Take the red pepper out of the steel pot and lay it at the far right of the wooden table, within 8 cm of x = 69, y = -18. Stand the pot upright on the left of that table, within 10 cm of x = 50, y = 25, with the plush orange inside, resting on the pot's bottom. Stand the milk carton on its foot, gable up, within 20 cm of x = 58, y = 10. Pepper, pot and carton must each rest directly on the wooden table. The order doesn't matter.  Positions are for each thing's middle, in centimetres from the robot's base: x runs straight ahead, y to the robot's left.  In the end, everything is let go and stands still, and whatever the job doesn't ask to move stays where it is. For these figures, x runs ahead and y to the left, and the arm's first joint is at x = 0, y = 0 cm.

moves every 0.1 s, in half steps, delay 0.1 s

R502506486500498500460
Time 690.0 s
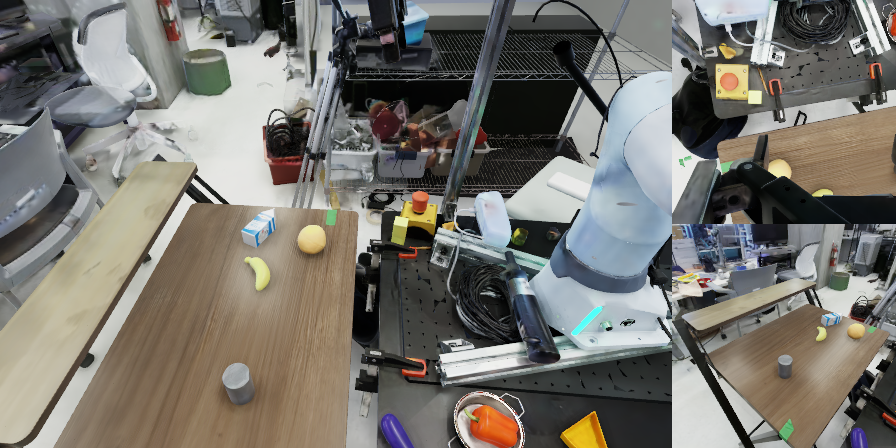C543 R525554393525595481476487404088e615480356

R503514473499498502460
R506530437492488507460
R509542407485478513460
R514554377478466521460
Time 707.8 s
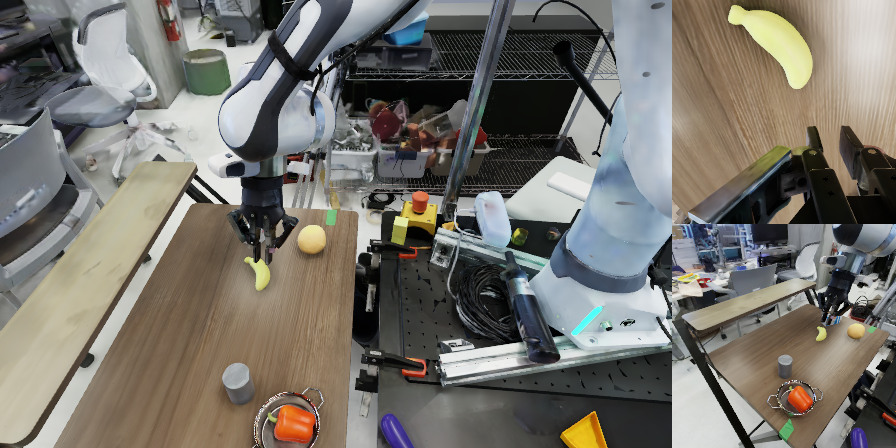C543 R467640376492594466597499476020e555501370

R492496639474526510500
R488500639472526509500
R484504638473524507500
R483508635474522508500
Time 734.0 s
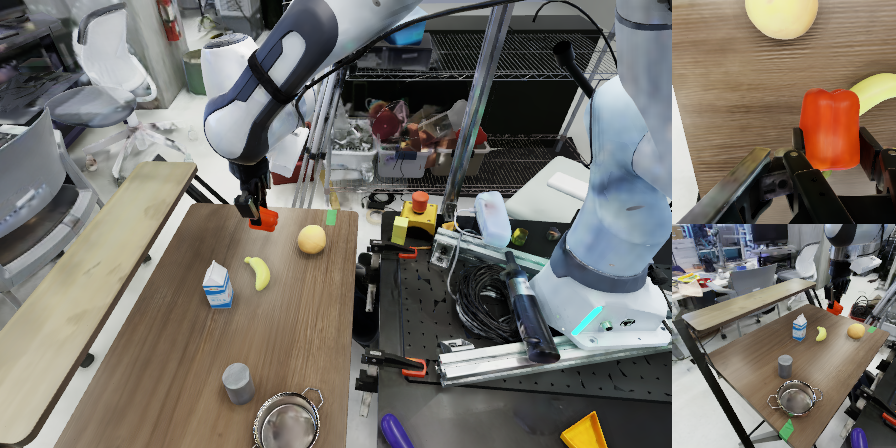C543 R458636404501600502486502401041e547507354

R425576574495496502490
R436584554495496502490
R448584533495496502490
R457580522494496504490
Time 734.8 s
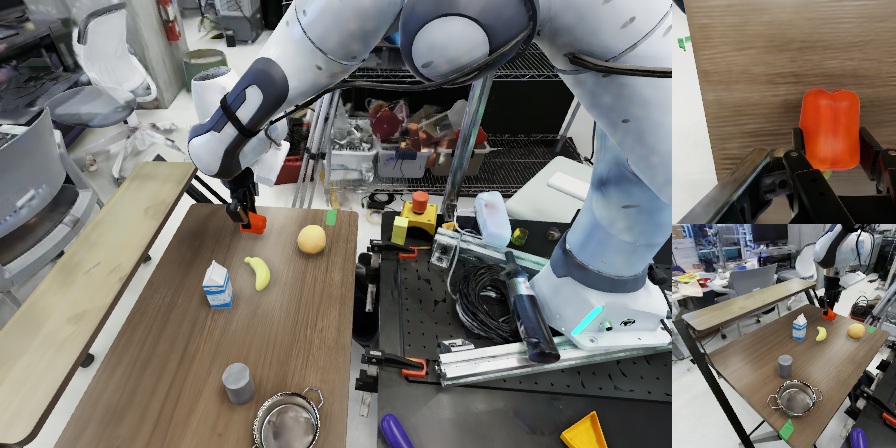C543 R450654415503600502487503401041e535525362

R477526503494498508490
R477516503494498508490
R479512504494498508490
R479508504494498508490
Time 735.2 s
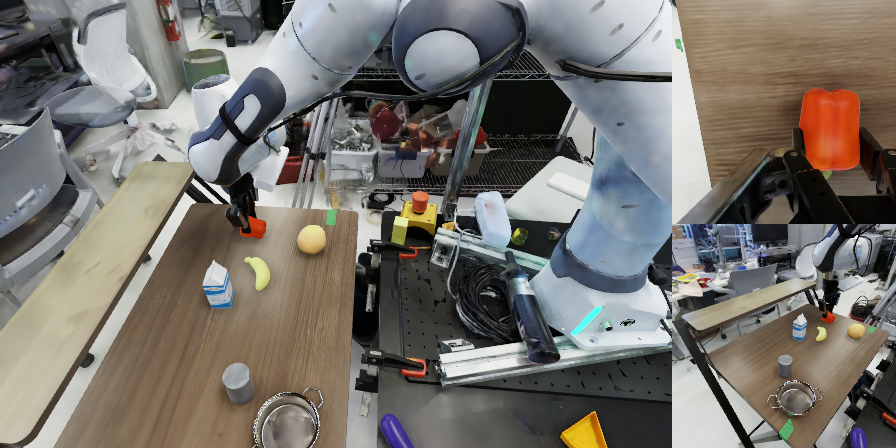C543 R450657416504600502487503401041e533527362

R481508503494498508490
R482510501495498506490
R486510502497498507490
R488508503
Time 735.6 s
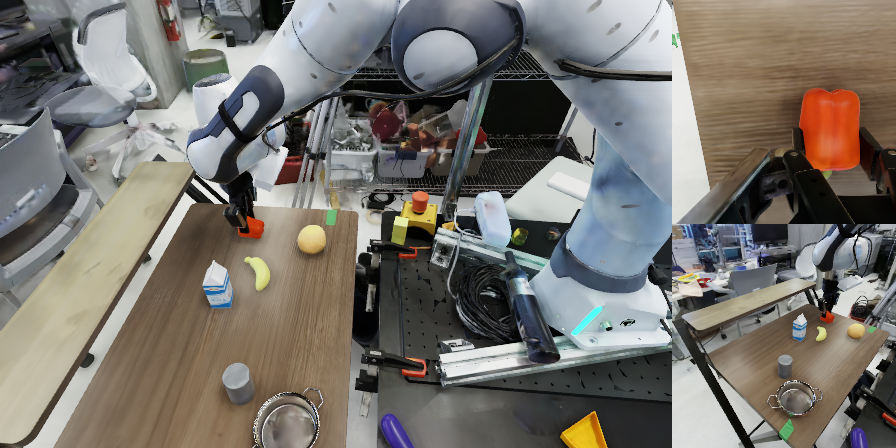C543 R448657416502600500487500401041e533528363

R493506501
hold
hold
hold
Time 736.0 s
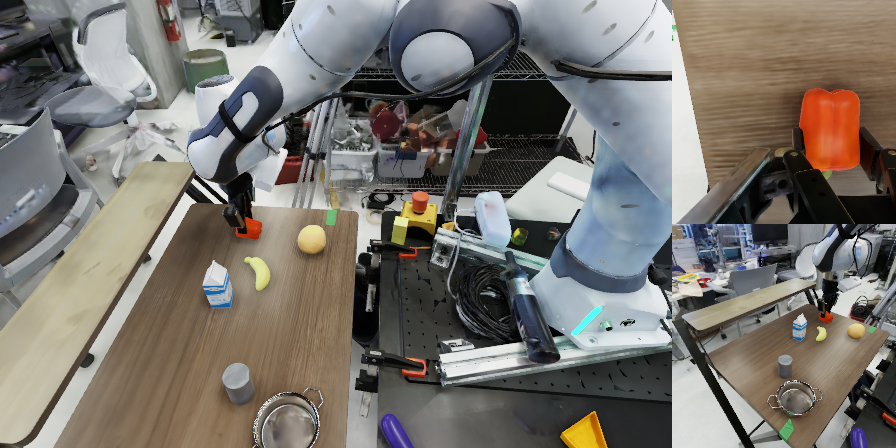C543 R447658416500600500488500401041e533529364

hold
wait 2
R503500499501500498540
R503500499501500498540
R503498499501500498540
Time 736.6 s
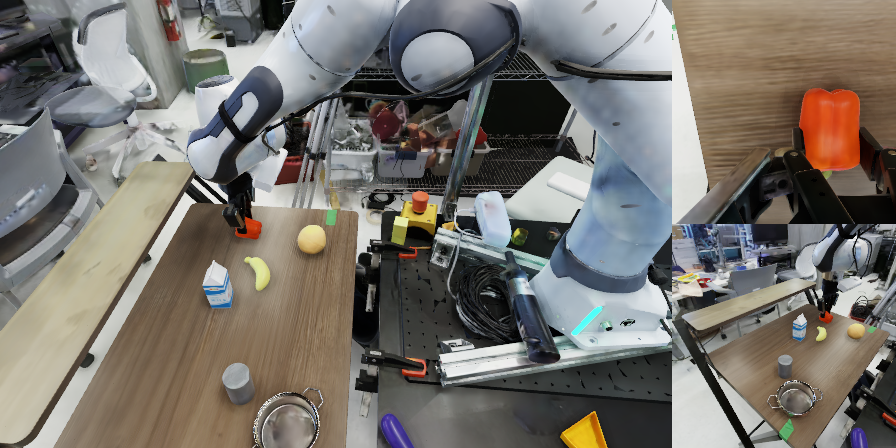C543 R447658416499600500488500401049e533529364

R502496501501500498539
R502480501500500500529
R502464501500500500520
R520426496500500500511
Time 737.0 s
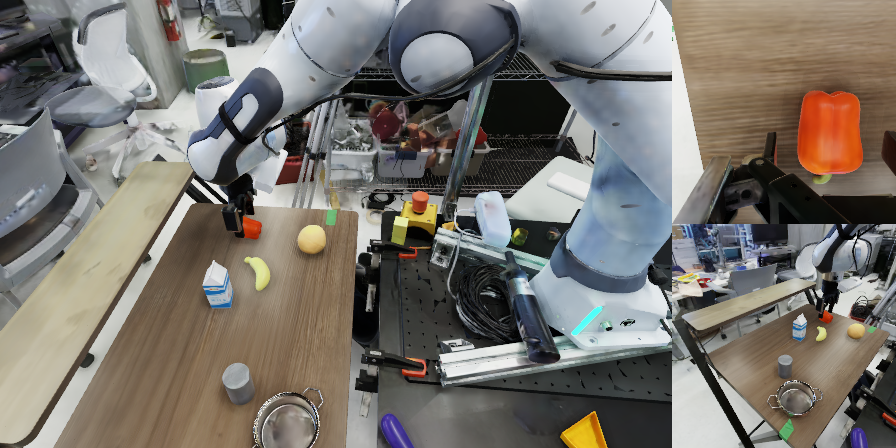C543 R447658416500600500488500401082e533528364

R537390490
R586378475
R633378459
R672410444499498493500
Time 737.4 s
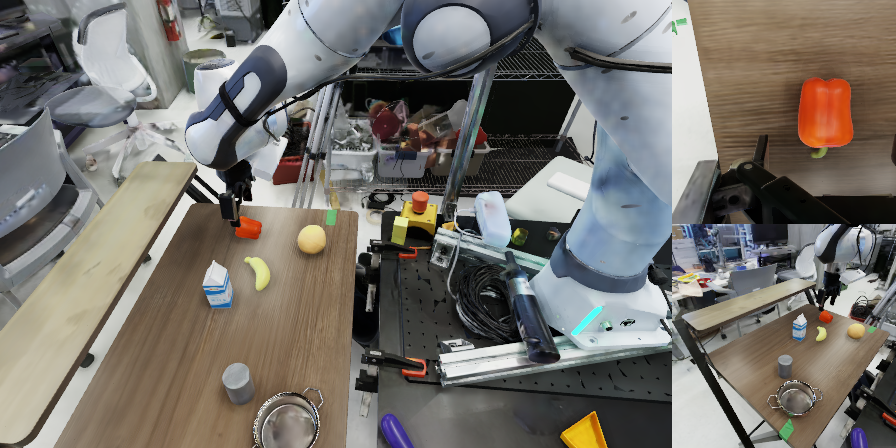C543 R448648416497600500488500401088e537521363

R693438436
R691468437
R680486441
R650500449
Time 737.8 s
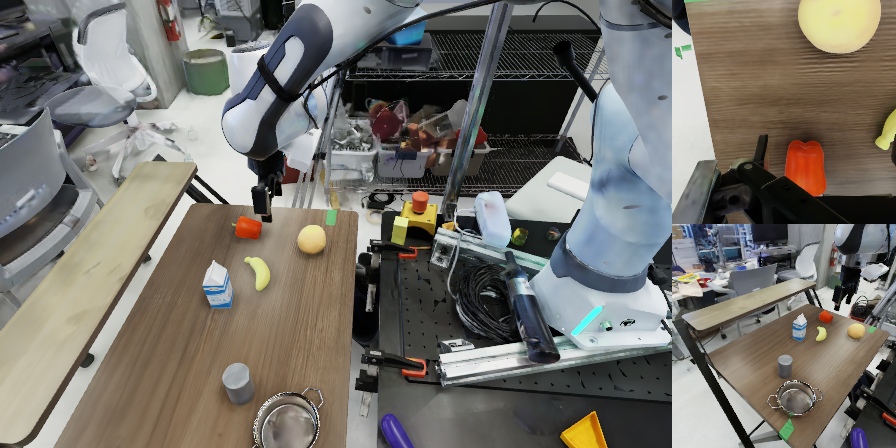C543 R472642409499600500487500401088e549505359

R624510459
R587512471
R558512478
R534502483
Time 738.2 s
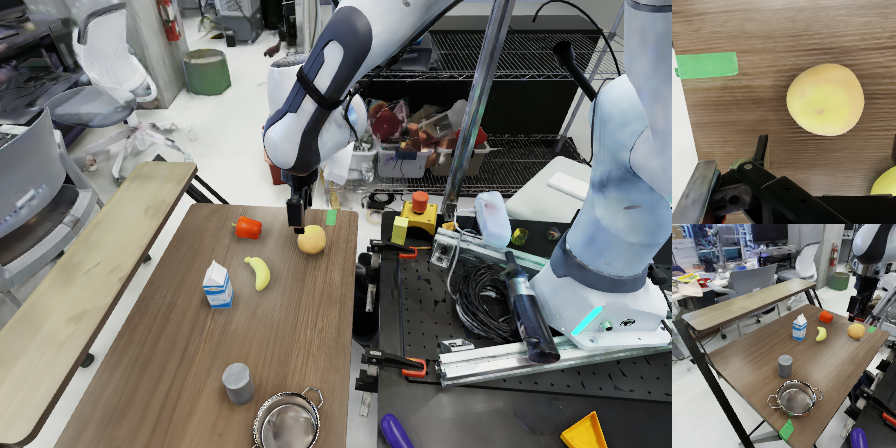C543 R484646405501600501488501401088e554500358

R520494485
R514488489
R513486491
R511486490
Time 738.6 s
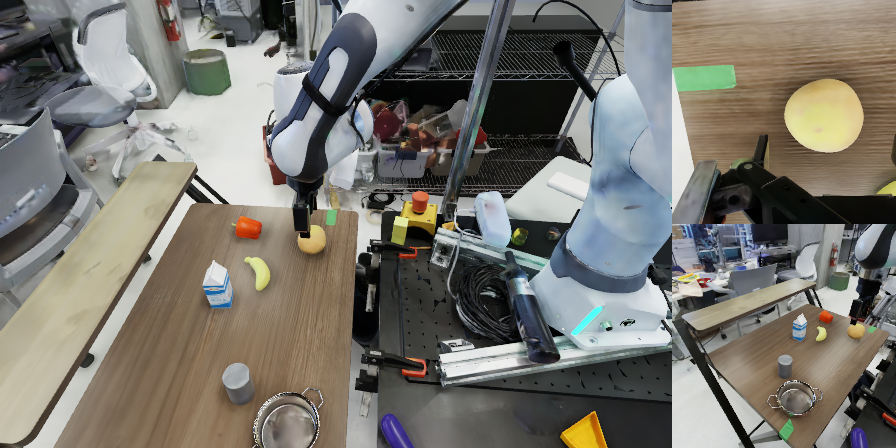C543 R487647404501600501488501401088e554499358

R509488491
R505492494
R503496497
hold
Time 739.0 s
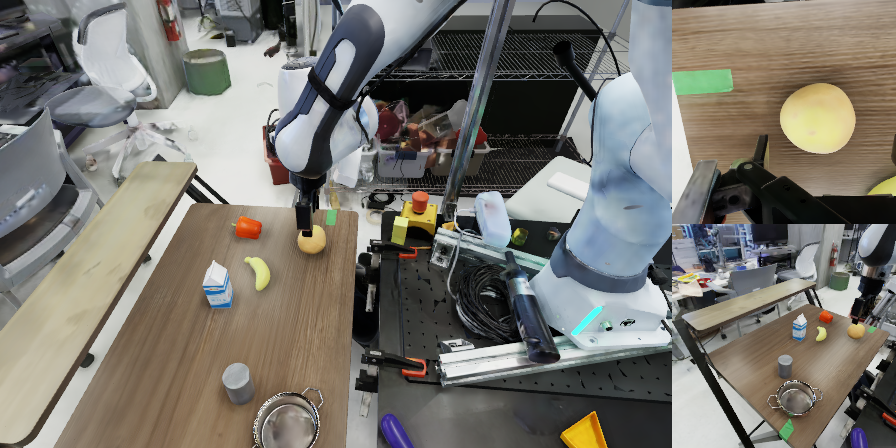C543 R488645403500600500488500401088e556498358

hold
R498504504
R497504503
R497504503
R497504503
R497504503
R497504503
R497504503
R496516505
R495528506
R494546508
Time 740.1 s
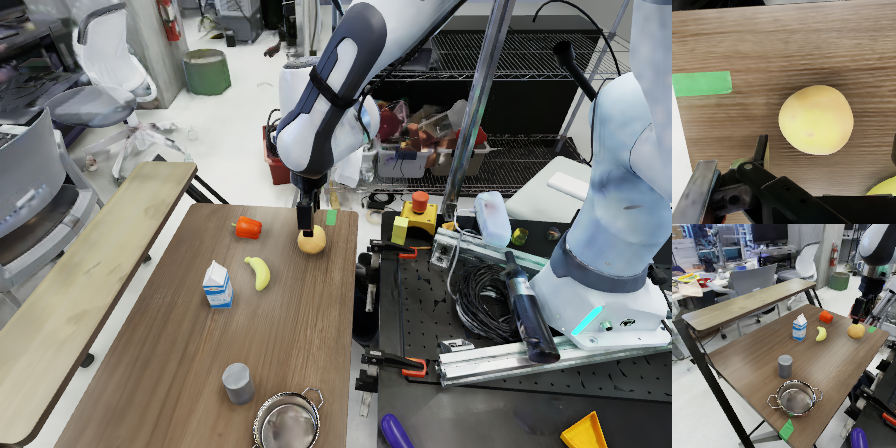C543 R488645403500600500489500401088e556498358

R491558509
R491560511
R491556511
R491546511
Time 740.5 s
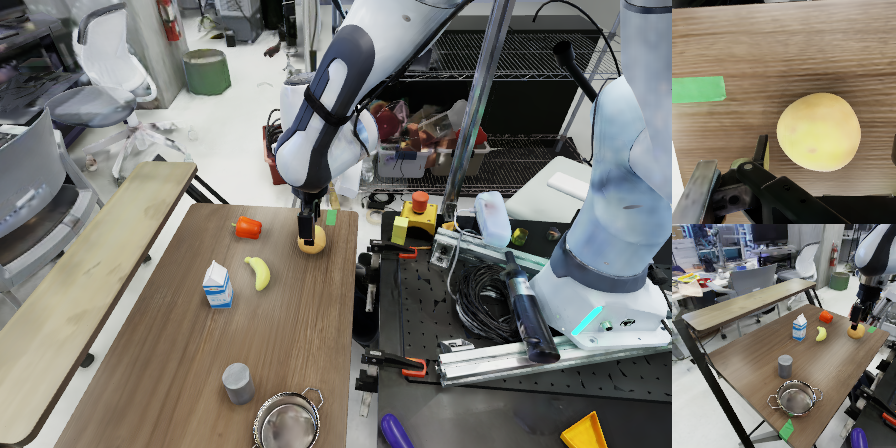C543 R488652403500600500489500401088e552501358

R491536509
R490522508
R490512507
R490506507
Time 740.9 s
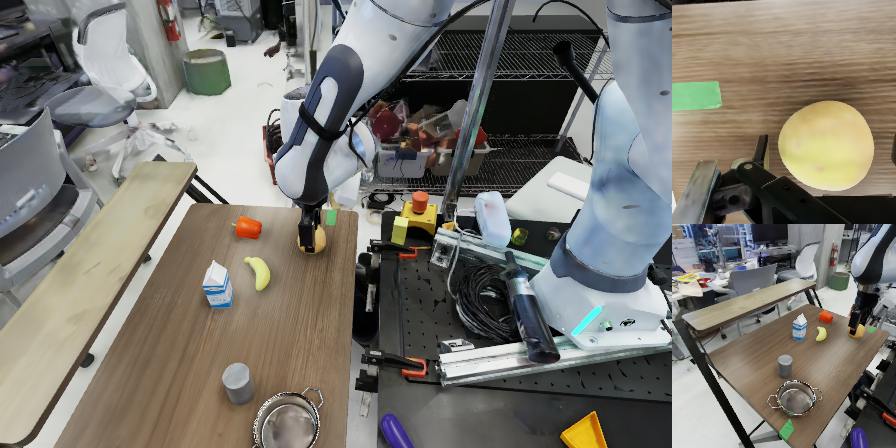C543 R488657403501600501489501401088e549504359

R491504505
R493504506
R494504504
R496504505
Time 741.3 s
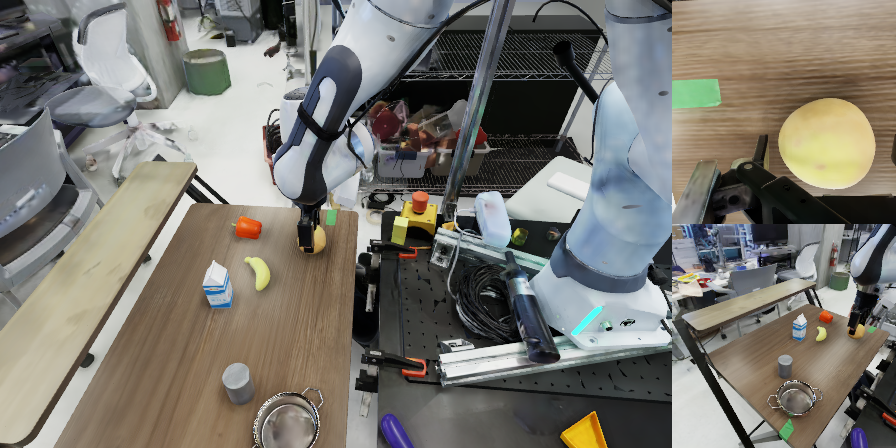C543 R488658404500600500489500401088e549505359

R497502503
hold
hold
hold
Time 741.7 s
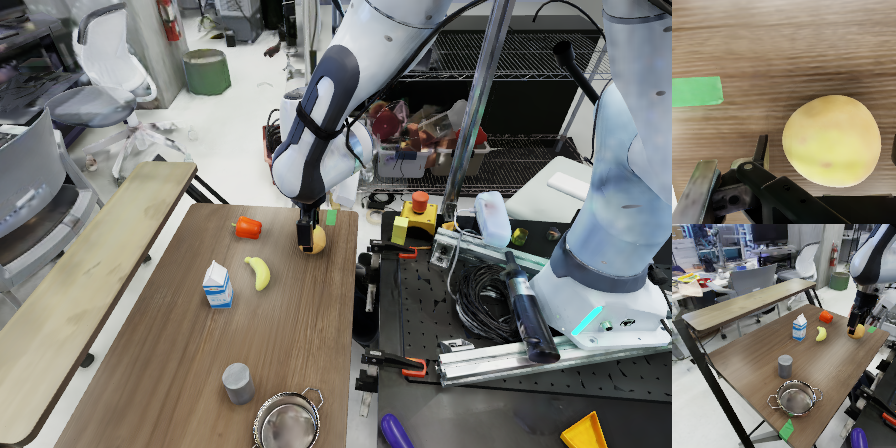C543 R487658404500600500488500401088e548505360

hold
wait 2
R502500501500500500460
R502500501500502500460
R502500501500500500460
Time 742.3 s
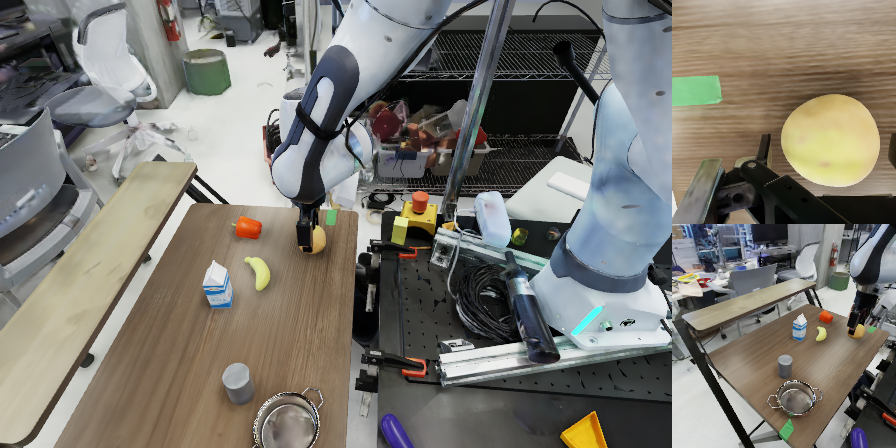C543 R487658404500600500488500401080e548505360

R502500501500500500460
R502500501500500500460
R502500501500500500460
R502500501500500500460
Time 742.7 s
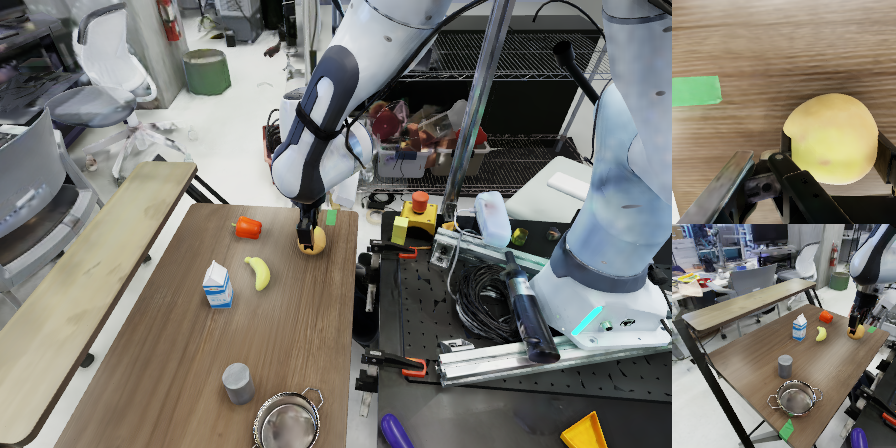C543 R487658404500600500488500401058e548505360

R502500501500500500460
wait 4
R501486498
R501472498
R500438485
R500404471
R503388431
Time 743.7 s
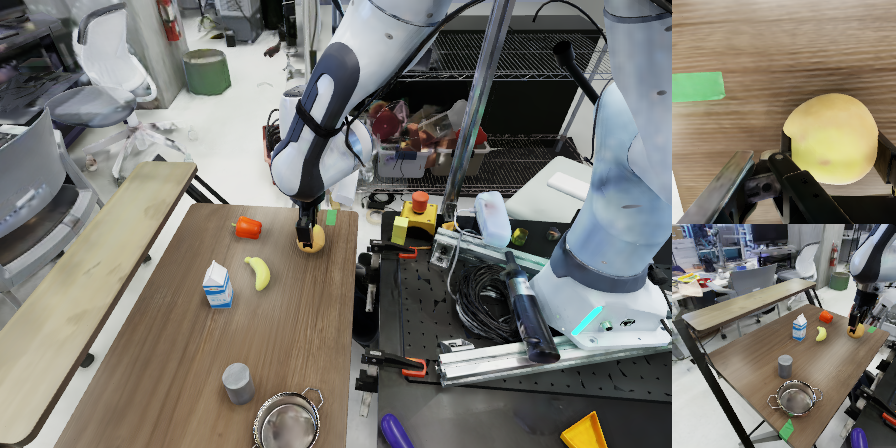C543 R486654405499600501489501401058e551503359

R510384395
R515410355
R521438332
R523462322498504495490
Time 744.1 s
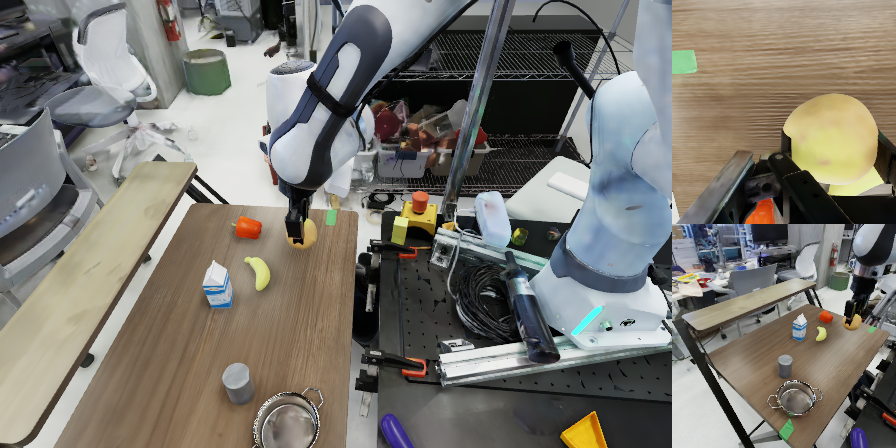C543 R483642391498600500490500401058e558496353

R524478324500504496490
R519484331500504496490
R516486334
R511486336
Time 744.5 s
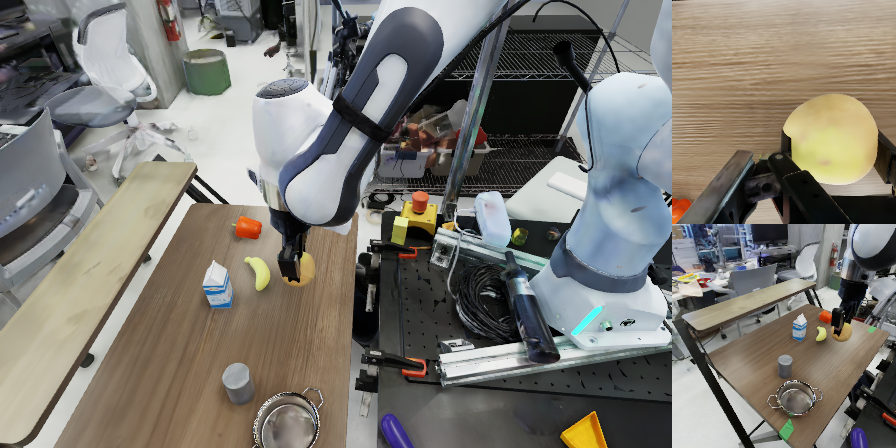C543 R483640364499600499490499401058e564493346

R508484337
R507484339
R504484340
R499486346
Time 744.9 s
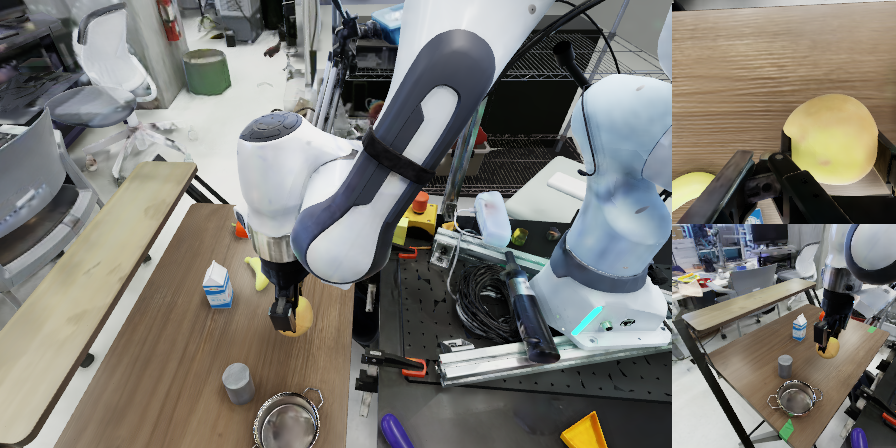C543 R484640334499600498490498401058e566492338

R495488355
R495498375505504498490
R496508393506504496490
R495520419507504494490
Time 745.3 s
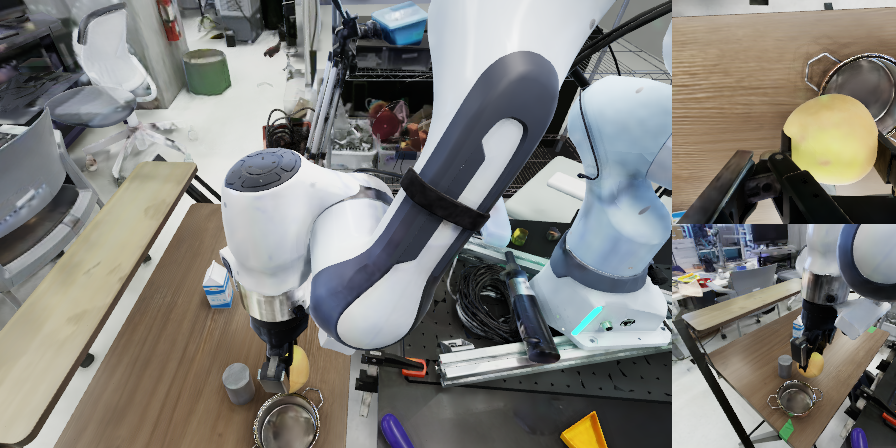C543 R483639314498600497490497401058e567493333

R494530436507504494490
R494534460507504494490
R495534478506504496490
R496524489506504496490
